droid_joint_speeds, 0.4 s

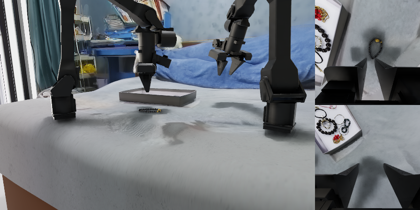R joints -51 98 79 -54 -10 -28, 362 -199 127, 25 23 -94, 67 -74 0, 59. L joints -5 95 66 -62 0 25, 168 82 80, 0 0 -100, -98 -19 0, 17. Camera -605 -127 172, 96 21 -19, 22 -98 -1

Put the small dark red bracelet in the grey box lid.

[0.00, 0.00, 0.00, 0.00, 0.00, 0.00, 0.31, -0.01, 0.08, -0.05, 0.12, 0.00, -0.03, 0.79]
